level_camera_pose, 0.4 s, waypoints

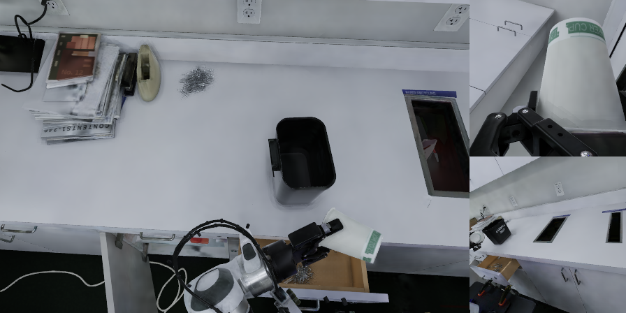R 220 619 143, 90 -25 37, 32 94 -14, 82. Camera 792, 0 89 45, 100 0 0
R555655286590475537532594486082

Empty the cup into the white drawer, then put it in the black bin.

R556643293598499518500600503082
